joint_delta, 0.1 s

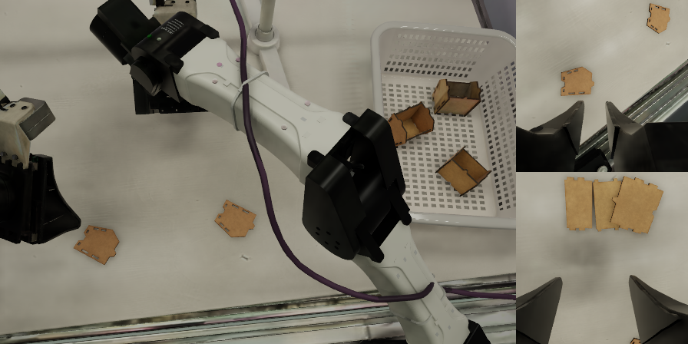R joints 48 143 133 -60 25 41, 399 60 64, 51 -6 -86, 3 -100 8, 73. L joints -8 55 40 -45 28 0, 192 200 125, 38 -53 -76, -35 -84 41, 23. Camera 21 5 719, 37 -9 -93, -2 -100 9

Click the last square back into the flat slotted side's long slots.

R470481471542549556501 L495493482508495494499
